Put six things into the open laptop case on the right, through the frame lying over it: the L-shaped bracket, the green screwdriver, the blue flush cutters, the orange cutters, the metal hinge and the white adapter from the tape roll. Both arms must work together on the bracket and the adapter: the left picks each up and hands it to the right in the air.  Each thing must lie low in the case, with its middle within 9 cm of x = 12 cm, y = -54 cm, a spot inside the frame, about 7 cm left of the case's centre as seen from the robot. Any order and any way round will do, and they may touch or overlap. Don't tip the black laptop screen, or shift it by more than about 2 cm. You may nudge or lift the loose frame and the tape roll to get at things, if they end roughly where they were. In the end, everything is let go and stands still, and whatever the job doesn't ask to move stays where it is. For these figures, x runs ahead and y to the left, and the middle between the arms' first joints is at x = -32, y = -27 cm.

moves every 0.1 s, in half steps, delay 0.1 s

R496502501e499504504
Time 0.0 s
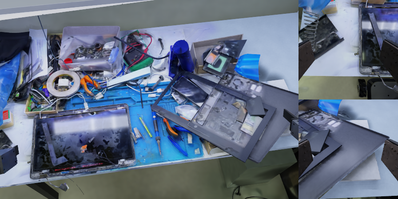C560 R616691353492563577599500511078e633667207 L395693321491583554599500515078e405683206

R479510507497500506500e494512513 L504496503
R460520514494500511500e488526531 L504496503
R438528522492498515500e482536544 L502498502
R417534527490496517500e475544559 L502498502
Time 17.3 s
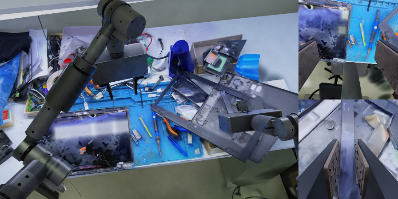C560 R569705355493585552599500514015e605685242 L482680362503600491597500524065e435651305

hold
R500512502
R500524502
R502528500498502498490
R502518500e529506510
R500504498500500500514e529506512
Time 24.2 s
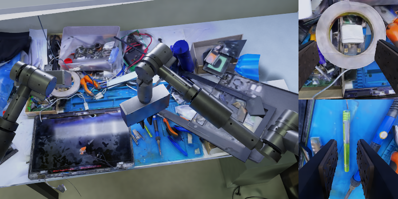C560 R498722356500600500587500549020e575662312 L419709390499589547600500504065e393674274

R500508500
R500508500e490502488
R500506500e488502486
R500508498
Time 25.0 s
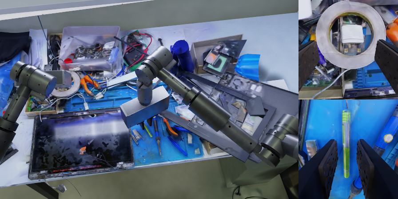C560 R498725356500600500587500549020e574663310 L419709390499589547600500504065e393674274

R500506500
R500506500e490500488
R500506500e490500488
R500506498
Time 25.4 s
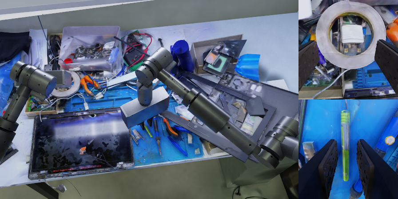C560 R498726356500600500587500549020e574663309 L419709390499589547600500504065e393674274

hold
R500504500
R500506500
R500506500
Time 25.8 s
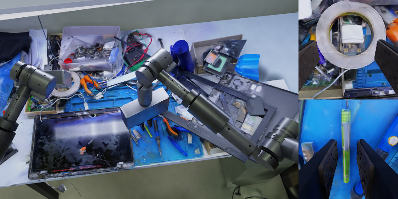C560 R498727356500600500587500549020e574663308 L419709390499589547600500504065e393674274

R500504500
R500504500
R500504500
R500506498e491500491
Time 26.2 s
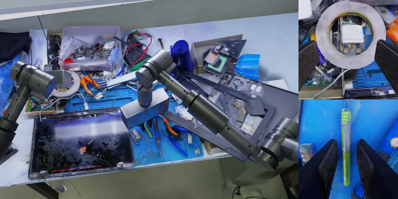C560 R498728356500600500587500549020e573663308 L419709390499589547600500504065e393674274

R500506500e489500490
R500500500
hold
hold
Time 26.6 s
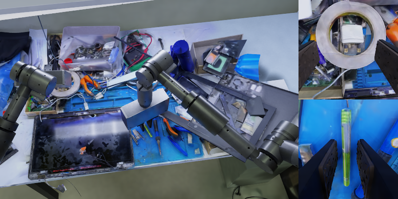C560 R498728356500600500587500549020e573664307 L419709390499589547600500504065e393674274

R500498500
R500496500
hold
R500498500500500500480
R500500500500500500480
R500500500500500500493
R500498500500500500493
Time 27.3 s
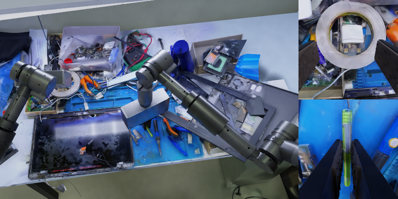C560 R498728357500600500587500549008e573663307 L419709390499589547600500504065e393674274

R500500500500500500493
R500474500
R500448500
R500422500
R500404500
R500442502
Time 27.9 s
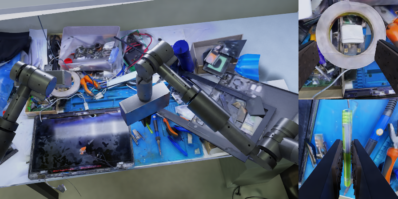C560 R498713356500600500587500549008e572662308 L419709390499589547600500504065e393674274

R498486502
hold
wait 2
R510498501e504504499
R534496503496504501493e517516492
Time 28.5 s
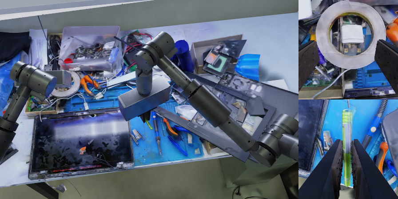C560 R498710356500600500587500549008e573662309 L419709390499589547600500504065e393674274

R566494503494508501493e532530486
R600492504494512501493e546542476
R633492503492516501493e557550468
R662494499490522499493e564554461
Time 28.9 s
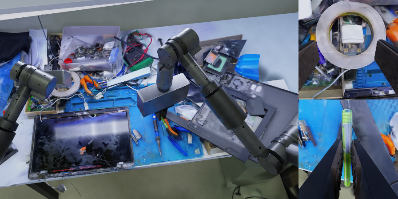C560 R518708357498600495591504542008e581669304 L419709390499589547600500504065e393674274

R677492491492524497493e567550455
R683496477493526495493e568548449
R674498466493528495493e564540448
R653496459493526495493e555532451
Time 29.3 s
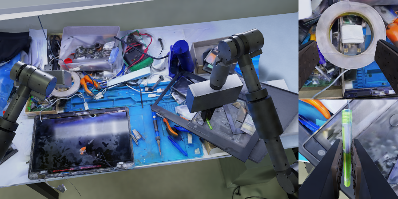C560 R557706353500599489597503523008e594678295 L419709390499589547600500504065e393674274

R618496462495520493493e542522461
R570500476497512495493e525512477
R526500490e509504491
R504500499
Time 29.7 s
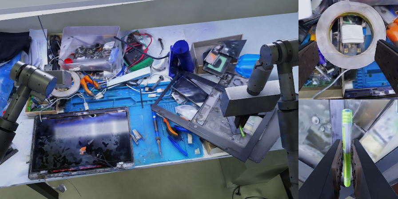C560 R574706348502599486599500513008e601682289 L419709390499589547600500504065e393674274

hold
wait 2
R500512498
R500524498
R500528498
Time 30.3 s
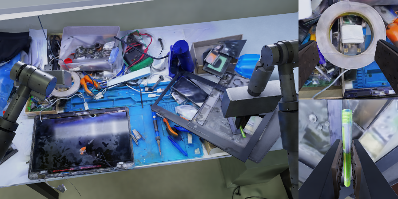C560 R574708348502599486599500513008e601682288 L419709390499589547600500504065e393674274

R500518498
R500506500500498500514
R500502500500498500512
hold
